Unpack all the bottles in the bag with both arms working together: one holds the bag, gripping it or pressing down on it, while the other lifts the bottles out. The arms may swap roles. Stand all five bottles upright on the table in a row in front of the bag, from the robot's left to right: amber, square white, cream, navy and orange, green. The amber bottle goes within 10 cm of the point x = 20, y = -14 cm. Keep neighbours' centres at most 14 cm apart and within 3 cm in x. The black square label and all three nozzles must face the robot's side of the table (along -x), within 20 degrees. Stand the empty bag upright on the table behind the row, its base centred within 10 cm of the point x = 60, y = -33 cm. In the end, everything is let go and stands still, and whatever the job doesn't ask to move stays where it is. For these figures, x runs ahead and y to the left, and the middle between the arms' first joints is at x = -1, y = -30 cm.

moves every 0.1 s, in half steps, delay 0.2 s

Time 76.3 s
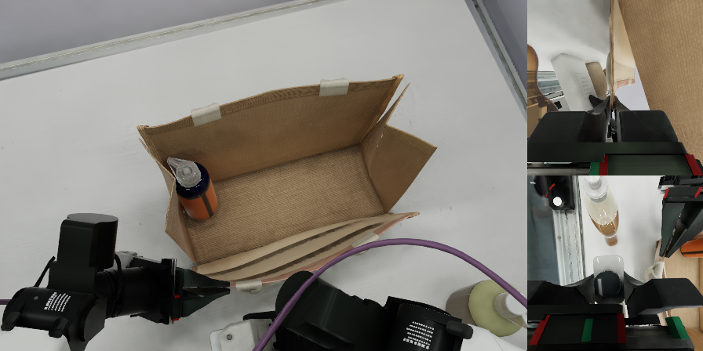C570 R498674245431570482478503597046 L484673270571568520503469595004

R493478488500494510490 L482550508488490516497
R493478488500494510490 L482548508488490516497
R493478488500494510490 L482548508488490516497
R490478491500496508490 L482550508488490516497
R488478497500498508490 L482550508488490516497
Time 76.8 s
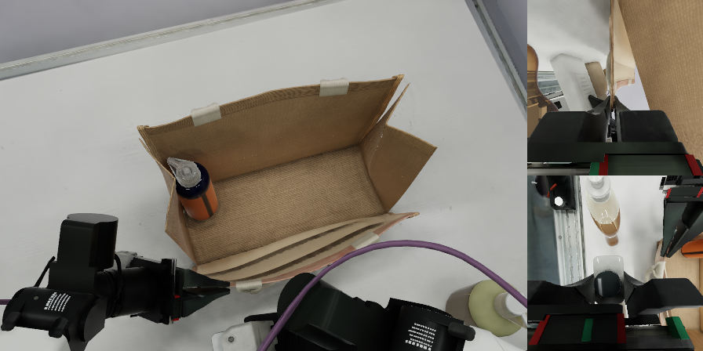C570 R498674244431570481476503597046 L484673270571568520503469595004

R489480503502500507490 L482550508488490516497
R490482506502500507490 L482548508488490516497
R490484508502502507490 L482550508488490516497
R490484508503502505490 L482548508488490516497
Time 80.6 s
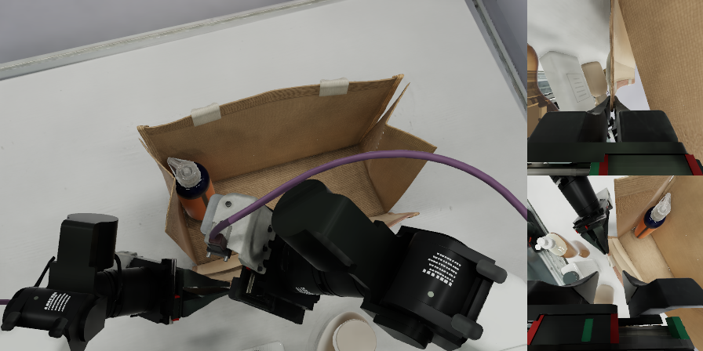C570 R494654274433572517529504596050 L484673270571568520503469595004

R463476598514544512500 L482550508488490516497
R464480604514542512500 L482550508488490516497
R461482606514540512500 L482550508488490516497
R457480615514538512500 L482550508488490516497
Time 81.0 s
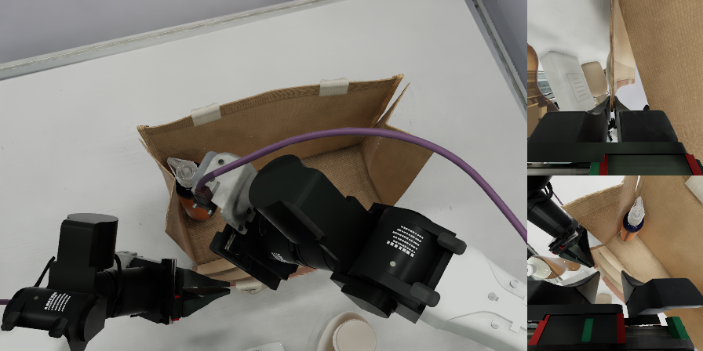C570 R491657284438573529545503589046 L484673270571568520503469595004

R466476595514530512500 L482550508488490516497
R466476593512522509500 L482550508488490516497
R468474595512514509500 L482550508488490516497
R462470602514512510500 L482548508490490516497
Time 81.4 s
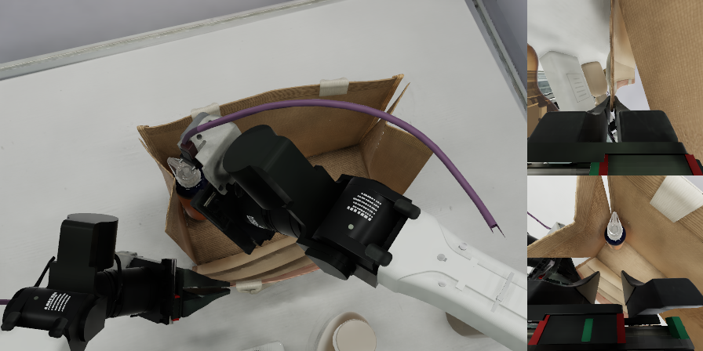C570 R486660296442572537556503583046 L484673270571568520503469595004

R470480587511508507500 L482550508488490516497
R465484551509504506500 L482550508490490516497
R457478522511502507500 L482550508488490516497
R454472509511500507500 L482550508488490516497
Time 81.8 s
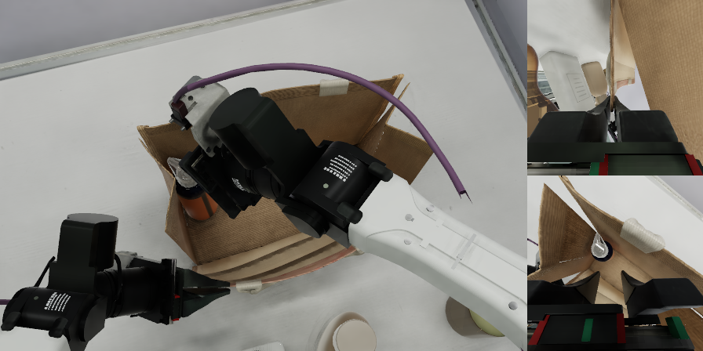C570 R482661307443571541560502580046 L484673270571568520503469595004

R455472505511502507500 L482550508488490516497
R455474505511502507500 L481548510490490516497
R463476507509504504500 L482550508490490516497
R468478511509506504500 L482548508490490516497
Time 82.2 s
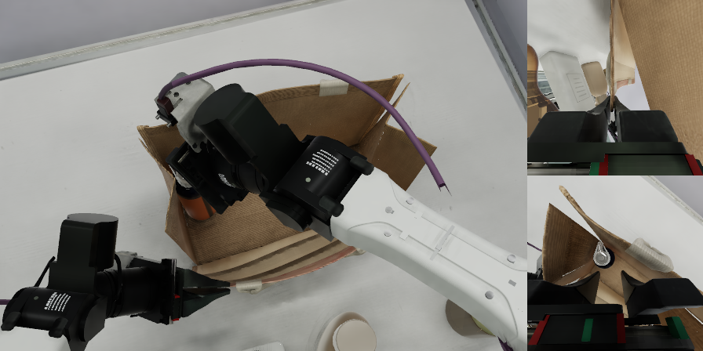C570 R477661307441570540559503581046 L484673270571568520503469595004

R470476511509506504500 L482550508488490516497
R473478508509506504500 L481550510488490516497
R476478506507506504500 L482550508490490516497
R482480508508506502500 L482550508490490516497
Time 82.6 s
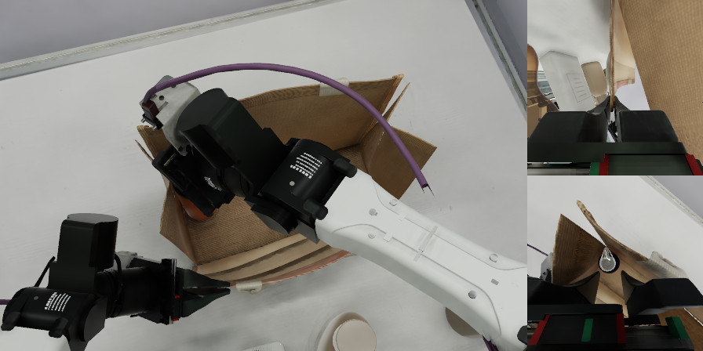C570 R473661307441570541559502581046 L484673270571568520503469595004

R485478511508506502500 L482550508488490516497
R491480510508506502500 L481550510488490516497
R493482511508506502500 L482550508490490516497
R496482509508506502500 L482548508490490516497
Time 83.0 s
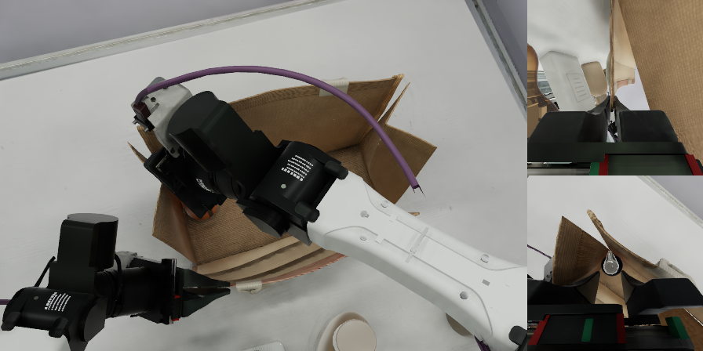C570 R472661306441569541559502581046 L484673270571568520503469595004

R494482509508504502500 L482548508490490516497
R494482509506504501500 L481548510490490516497
R494482507505502503500 L481548510490490516497
R497490505 L482548508490490516497
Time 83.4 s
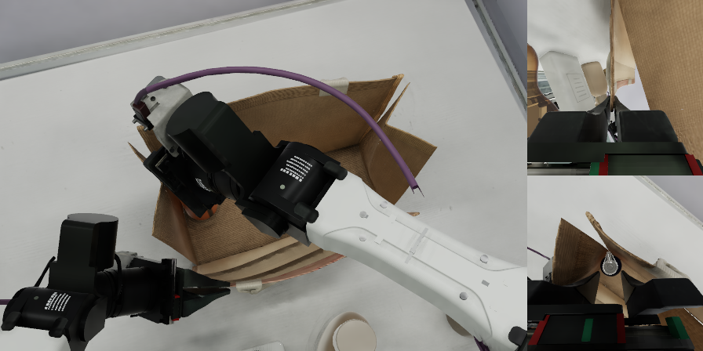C570 R471660307441569543560501580046 L484673270571568520503469595004

L482548508490490516497
L482550508490490516497
L481550510488490516497
R493518502 L481548510490490516497
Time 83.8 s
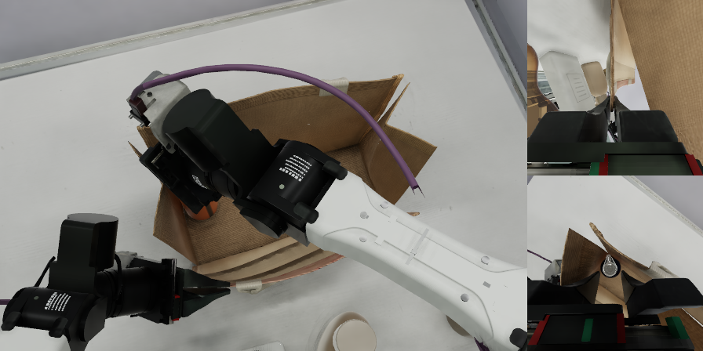C570 R471659308441568545561500580046 L484673270571568520503469595004

R488536505 L482548508490490516497
R485548509 L482548508490490516497
R488562507 L482548508490490516497
R493564504 L481548510490490516497
R493554504 L482548508490490516497
R495532503 L482548508490490516497
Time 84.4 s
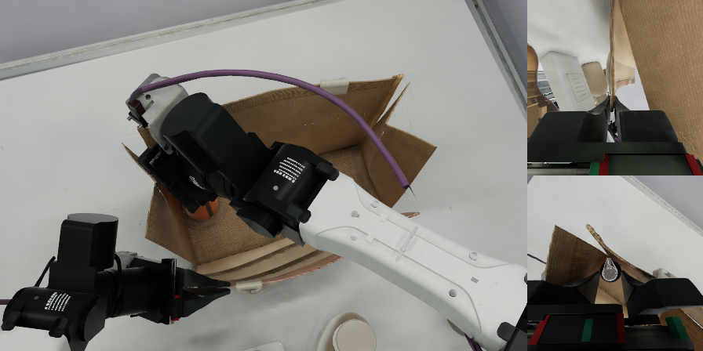C570 R469664309441567545561500580046 L484673270571568520503469595004

R495518503 L482548508490490516497
R498516501 L479548509490490516497
R500518500 L479548509490490516497
R502518499 L481548510490490516497
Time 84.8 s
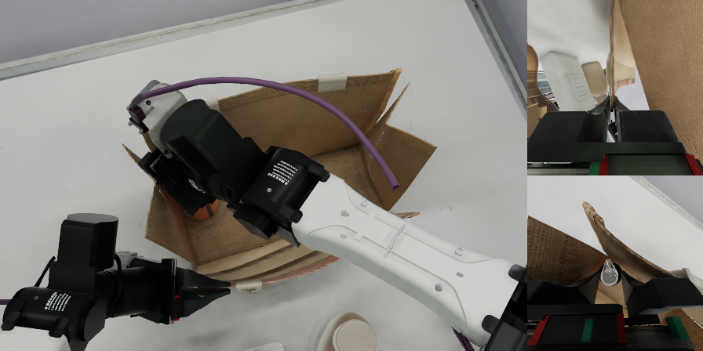C570 R469666309441567545561500580046 L484673270571568520503469595004

R502518499 L482548508490490516497
R502518499499500498460 L482548508490490516497
R502512499499500498460 L482548508490490516497
R507516498497500495461 L482550508490490516497
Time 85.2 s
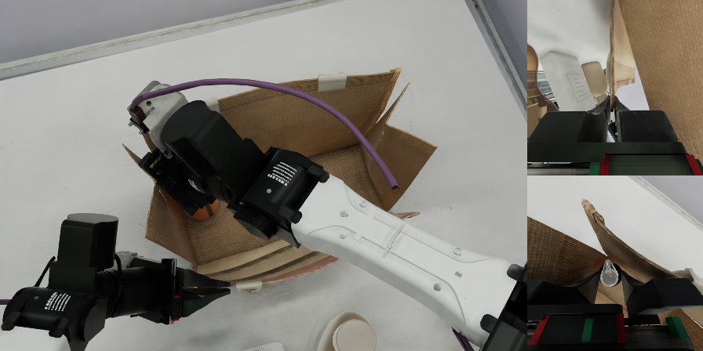C570 R468666310440566546561500579041 L484673270571568520503469595004

R510520494496500493470 L481548510490490516497
R510520494496500493470 L481550510490490516497
R508518494496500493470 L481548510490490516497
R508498494496498493490 L482548508490490516497
R507474496495500495490 L482548508490490516497
R528442488496496493490 L482548508490490516497
R546412483497492495490 L481550510490490516497
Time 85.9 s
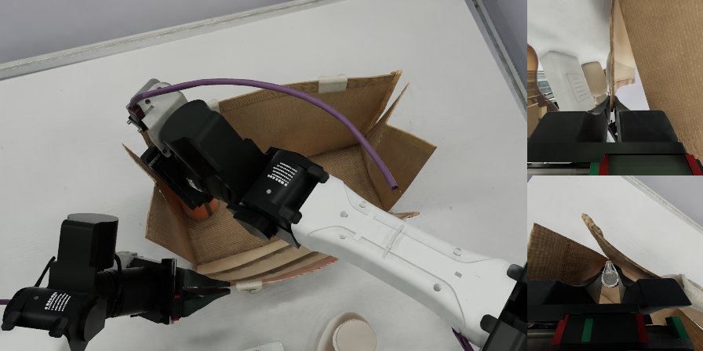C570 R468666310440566546561501579032 L484673270571568520503469595004

R572378477500488498490 L481548510490490516497
R589344473506482501490 L481548510490490516497
R575344480509484506490 L482550508490490516497
R545348493515488516490 L479550509490490516497
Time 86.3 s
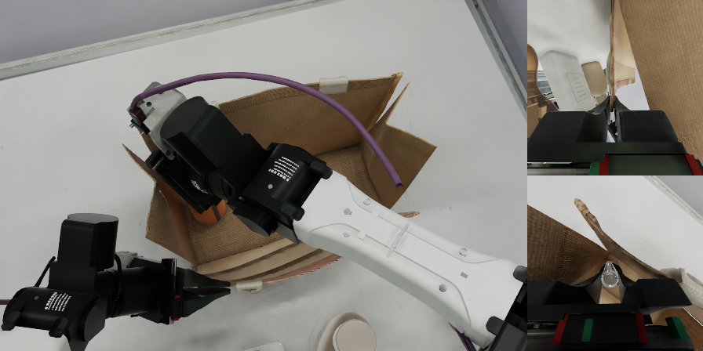C570 R475665306446574539558500581032 L484673270571567520503469595004

R541330492520486526490 L479550509490490516497
R521346497520486528490 L480550507490490516497
R513354497519488530490 L480550507490490516497
R533334494521486530490 L482550508490490516497
